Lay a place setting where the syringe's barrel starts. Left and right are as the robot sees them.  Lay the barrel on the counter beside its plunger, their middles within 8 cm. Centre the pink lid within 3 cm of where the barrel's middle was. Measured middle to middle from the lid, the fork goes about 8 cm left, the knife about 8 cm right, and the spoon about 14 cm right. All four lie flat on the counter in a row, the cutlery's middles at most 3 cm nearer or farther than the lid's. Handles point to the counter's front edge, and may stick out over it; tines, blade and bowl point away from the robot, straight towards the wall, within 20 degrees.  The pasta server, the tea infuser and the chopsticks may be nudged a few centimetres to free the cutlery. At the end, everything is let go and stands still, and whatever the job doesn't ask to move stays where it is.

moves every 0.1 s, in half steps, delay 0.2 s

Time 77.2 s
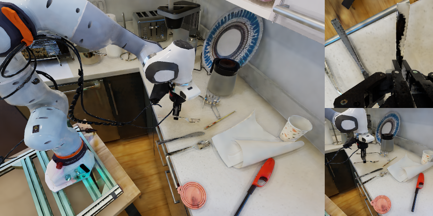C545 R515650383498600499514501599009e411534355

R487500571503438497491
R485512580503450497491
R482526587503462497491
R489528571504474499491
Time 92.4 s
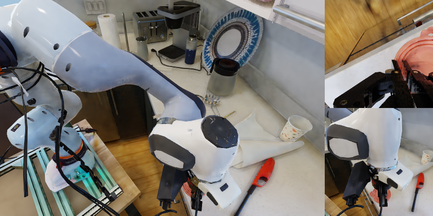C545 R526650299499600501521499598010e424537341

R467494599498520499490
R465494601498520499490
R465494601497522497490
R470496571495518497490
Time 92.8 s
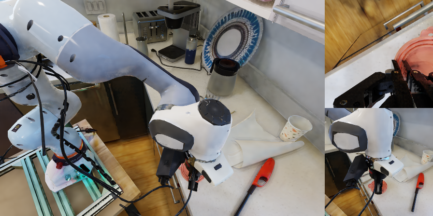C545 R524650314498600502527499596010e420536345

R470498569495518497490
R472500571497520497490
R473500583497522497490
R477500563497518495490
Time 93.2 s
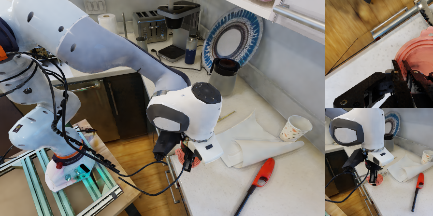C545 R522650325498600502533499594010e417535348

R478500567497518495490
R477500572497518495490
R475500582497520495490
R479500565497518495490
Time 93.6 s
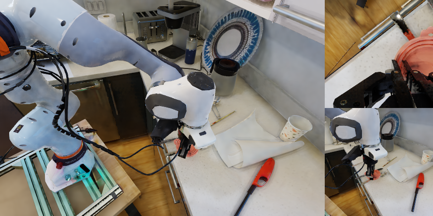C545 R520650336497600502539500592010e414534351

R479500567497518495490
R478500569497520495490
R478500580497522495490
R480500563497518495490
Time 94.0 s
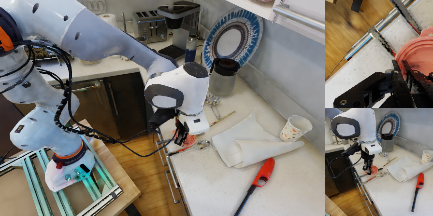C545 R519649348497600502545500589010e412534353

R481500564497516495490
R479502567497518495490
R478502580497520495490
R482502560497516495490
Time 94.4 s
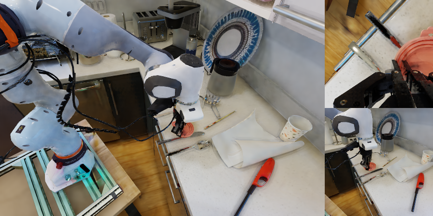C545 R517649360497600501550500586010e410534355

R481518558497514495490
R483532556497512495490
R484536545499510494490
R487548532499508494490
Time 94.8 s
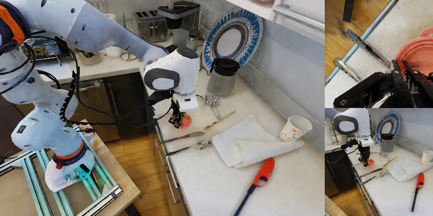C545 R516650371497600501554501584010e410534357

R494560516499506494490
R497558503499506496490
R497554497497506497490
R499542494497506497490
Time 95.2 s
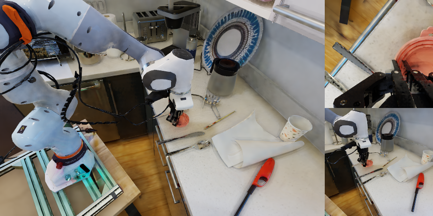C545 R514655376498600501555500583010e411534358

R500532494497506495490
R500524494495504495490
R500520492495504495490
R498516492495504495490
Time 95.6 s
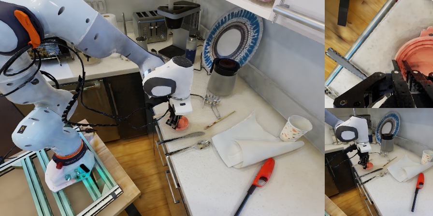C545 R514661377498600502556500583010e414535357

R498514492495504495490
R498512490495504495490
R498512490495504495490
R498510490495504495518
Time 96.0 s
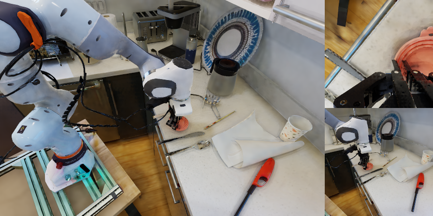C545 R514662377498600502556499583010e415535357

R498510490495504495518
R496508493495502497517
R497504495498502499509
hold
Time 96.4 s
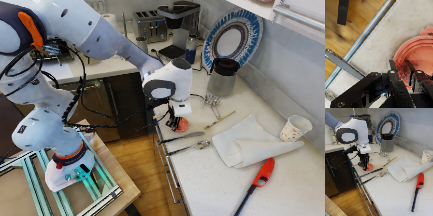C545 R514663376499600501557500582023e415535357

hold
hold
hold
hold
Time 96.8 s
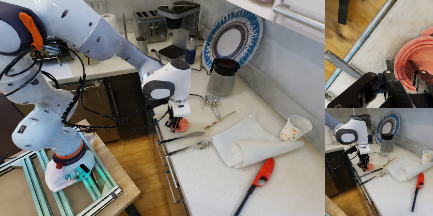C545 R514664376499600500558500582028e415535357

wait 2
R500486500
R500474500
R498444500
R496420501
R495386503500498502540
R495364505502498501540
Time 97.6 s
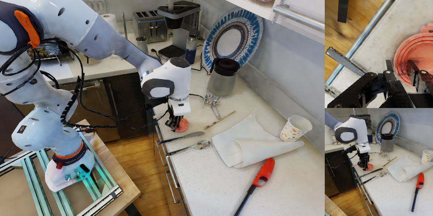C545 R514660375501600500558500581028e413534357

R496356507503498503540
R494358508505498503540
R496402507507496504538
R496444507508496506530
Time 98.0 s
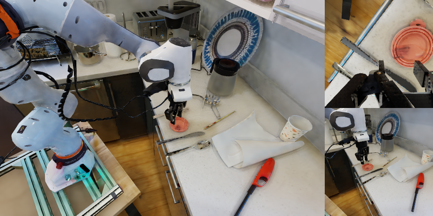C545 R514643375502600497559501581053e403533359

R497480505508496506520
R498498507508496508512
R500500508508496508500
R500500508508496508500
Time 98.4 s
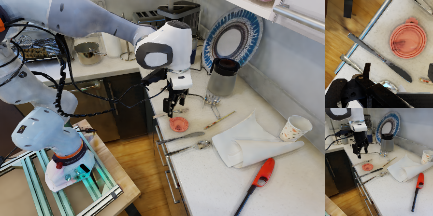C545 R514633375503600496559501581085e398533360

R504498507508496506500
R506498507505498503500
R506500507
R501500506
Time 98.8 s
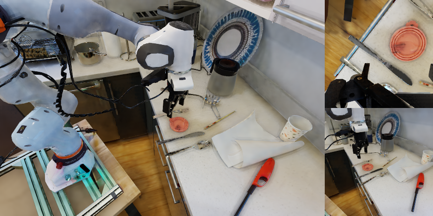C545 R514633375500600499558501581087e399533359

R500500506
R497498505
R499498502
hold
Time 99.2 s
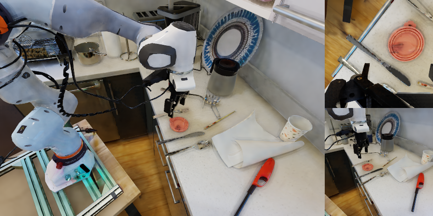C545 R514633376499600500558500582087e400533359

hold
hold
hold
hold
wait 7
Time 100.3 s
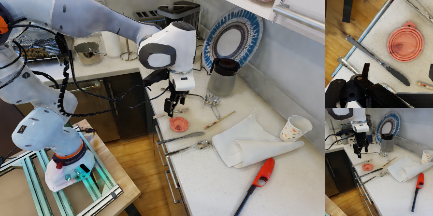C545 R514633376500600500558500582087e400533359

hold
hold
R498502499
R498502499
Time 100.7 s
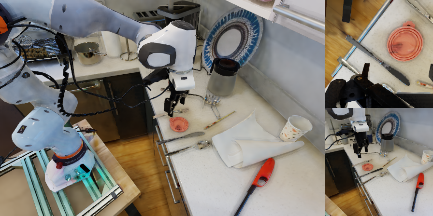C545 R514633376500600500558500581087e400533359

done
